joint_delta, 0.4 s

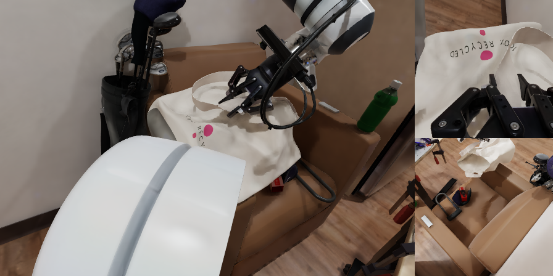R joints -5 22 27 -124 96 161 19, 585 267 195, 39 63 -67, 91 -16 38, 34. Camera 279 680 482, 53 -60 -60, -70 -71 9

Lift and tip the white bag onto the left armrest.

R496514498506511491480473
